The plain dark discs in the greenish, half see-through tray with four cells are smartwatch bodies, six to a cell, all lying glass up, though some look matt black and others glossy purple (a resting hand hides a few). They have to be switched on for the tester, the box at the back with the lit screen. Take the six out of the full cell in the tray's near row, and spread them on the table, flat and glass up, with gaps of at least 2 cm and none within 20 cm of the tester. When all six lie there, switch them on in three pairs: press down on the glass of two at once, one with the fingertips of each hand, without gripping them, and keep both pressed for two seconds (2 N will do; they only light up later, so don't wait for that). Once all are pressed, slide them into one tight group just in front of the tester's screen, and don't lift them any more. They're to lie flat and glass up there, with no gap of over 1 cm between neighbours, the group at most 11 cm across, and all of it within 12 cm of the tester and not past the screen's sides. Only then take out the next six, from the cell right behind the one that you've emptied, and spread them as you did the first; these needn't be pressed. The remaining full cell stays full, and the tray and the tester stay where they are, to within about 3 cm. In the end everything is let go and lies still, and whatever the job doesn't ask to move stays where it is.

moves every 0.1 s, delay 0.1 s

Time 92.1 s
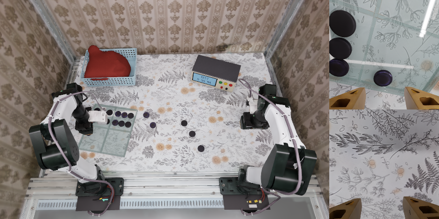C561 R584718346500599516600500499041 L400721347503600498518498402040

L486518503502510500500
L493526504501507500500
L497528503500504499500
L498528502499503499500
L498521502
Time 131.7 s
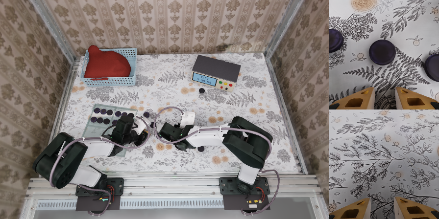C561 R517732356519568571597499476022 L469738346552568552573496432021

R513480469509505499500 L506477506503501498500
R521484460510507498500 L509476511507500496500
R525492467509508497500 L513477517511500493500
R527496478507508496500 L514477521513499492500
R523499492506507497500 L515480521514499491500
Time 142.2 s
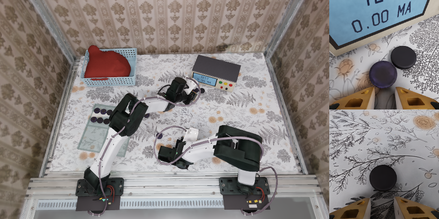C561 R521737343525561575595500469022 L530738403563553557568497427021

L498504498
L499504498
L498504499
L498504499
L498504499
L498504499
L498504499
L498504499
R501502501 L496500497
R501504502 L493495495
R503506506 L494490496
R504508510 L498484498
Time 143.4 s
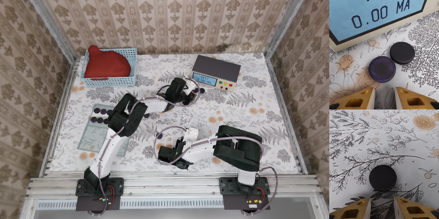C561 R521737343525561575595499469022 L528738401562555556568497427021

R506507516 L495474496501499499500
R509507519500501501500 L489464492
R511507520499502500500 L473463480502497498500
R511508521499502500500 L461461473504495497500
R511509521498502501500 L453461464507493495500
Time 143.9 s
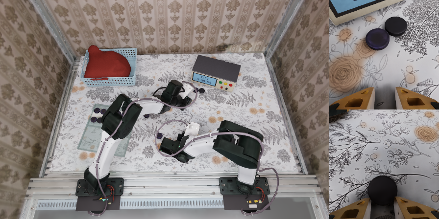C561 R524737352529559575594500465022 L518738388558564550568496427021

R510510521 L450461463509491493500
R510510522498501501500 L455459466512489491500
R509511522 L460459468513489490500
R508511522497500502500 L470458469514488490500
R507511523496500503500 L477458470514488490500
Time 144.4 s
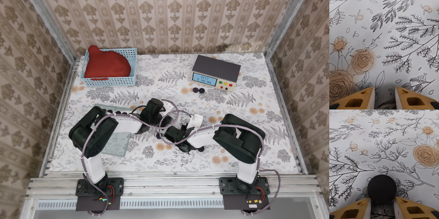C561 R529737362533557575592499460022 L491737362549570552575497434021

R507511524496498503500 L487458467514489489500
R505510525496497504500 L490462465512488490500
R504510526496496504500 L491465467511487490500
R503510526496495504500 L489470469509487491500
R501509527496494504500 L488480478507487493500
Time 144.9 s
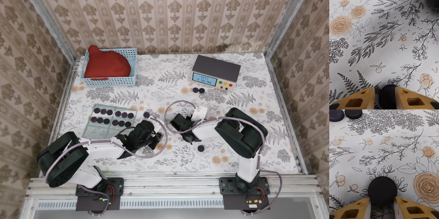C561 R536737373537557574590497457022 L484731339547565559579500438021

R500508528496493505500 L488487486505488494500
R499508529496493505500 L494496499505489495500
R499507529497493505500 L500500506505491494500
R498507530498492505500 L506498511506493493500
R498507530499492505500 L512494514507495491500
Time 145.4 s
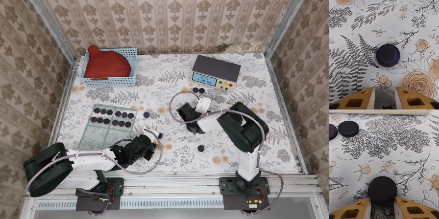C561 R541737382537558573590496457022 L477736332540568562583502444021

R498508531499492505500 L517488515509496489500
R498508532499492505500 L518488515508497489500
R498509531499491505500 L515491513507497490500
R498509530499491505500 L513495511506498491500
R497510526499491505500 L511496510505498493500
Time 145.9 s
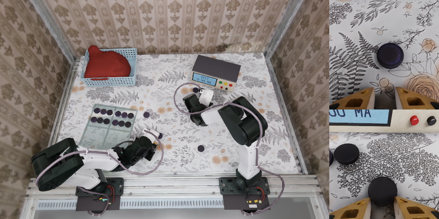C561 R545737395536557574591496459022 L479738334541564565584501446021

R495510523499491505500 L509498508504498494500
R494511517499491505500 L507498506503498496500
R492511512498492505500 L505498505503499497500
R491509507498493505500 L505498505502499498500
R490507504498493505500 L504498504502499498500
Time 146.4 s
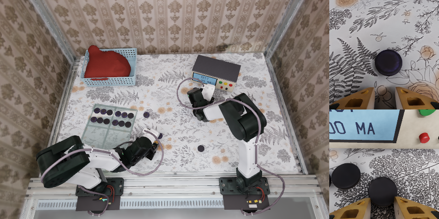C561 R547737401534556576592496462022 L480738335543562566585499447021

R490504503498494505500 L505498505502499498500
R490502502498494506500 L504498504
R490502502498494506500 L504498504
R490502502498494506500 L503498503
R490502502498494506500 L502499502
